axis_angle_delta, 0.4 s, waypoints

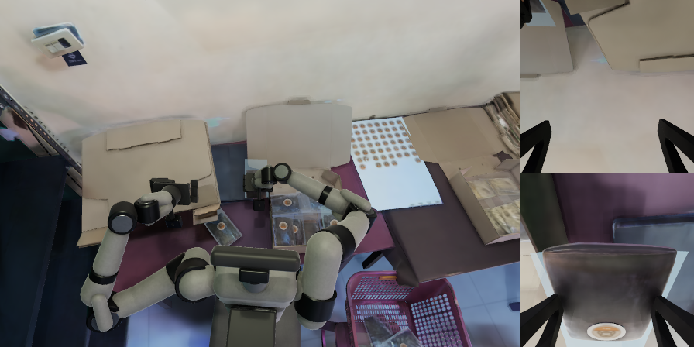R 437 31 131, 30 11 -95, -11 99 8, 70. L 281 252 415, 79 -3 -61, 0 100 -4, 89. Camera -181 -17 1263, 51 3 -86, 7 -100 1

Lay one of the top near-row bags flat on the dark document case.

right position: 7.9 11.5 -5.6; rotation: 0.31 -0.85 0.43 12.6; gripper: 6.6
